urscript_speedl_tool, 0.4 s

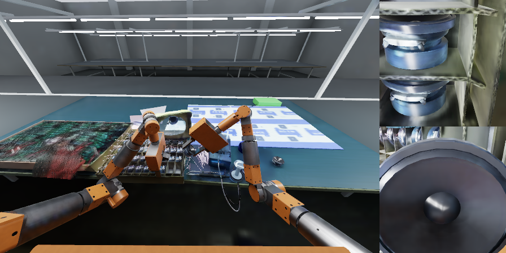R 2 416 420, -71 71 1, 71 71 -2, 59. L -148 513 401, 1 100 1, -1 1 -100, 88. Base. Camera 612, 0 56 83, 100 0 0

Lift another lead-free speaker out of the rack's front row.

speedl(in_tool([0.007, 0.014, -0.019, -0.01, 0.03, 0.02]), a=5) # right
rq_move(201) # right
speedl(in_tool([0.000, 0.000, 0.012, 0.00, 0.00, 0.00]), a=5) # left
rq_move(1) # left
set_base([0.000, 0.000, 0.000])
